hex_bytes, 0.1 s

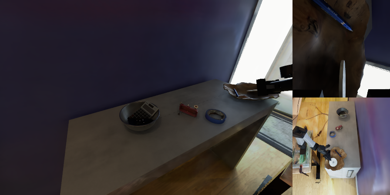R 729 357 660, -4 57 82, -2 -82 57, 18. Camera 431, -2 51 86, 100 3 0

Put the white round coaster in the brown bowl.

8027DB801894802802C57
